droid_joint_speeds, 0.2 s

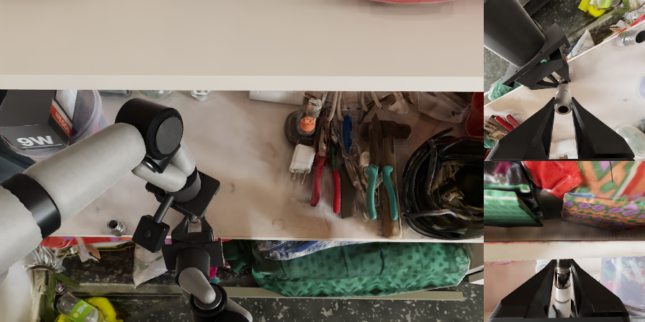R joints -37 22 -93 -77 -117 29 -53, 473 -13 20, 90 7 -43, -8 100 0, 26. L joints -64 -9 -74 -32 -88 -66 -14, 478 -12 91, 0 0 -100, 47 89 0, 26. Camera 250 -113 737, 44 2 -90, 1 -100 -1

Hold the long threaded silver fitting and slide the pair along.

[0.00, 0.00, 0.00, 0.00, 0.00, 0.00, 0.00, 1.00, 0.00, 0.01, -0.01, -0.01, 0.01, 0.01, 0.00, 0.50]
